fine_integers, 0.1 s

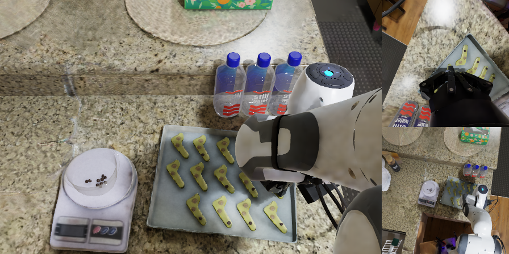R 408 -171 28, -1 1 -100, -19 98 1, 0. Camera 90 180 812, 55 -24 -80, -37 -93 2
40762,-17106,2762,3022,-31186,-157,0

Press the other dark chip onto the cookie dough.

40509,-17148,2961,3117,-31230,-3,6
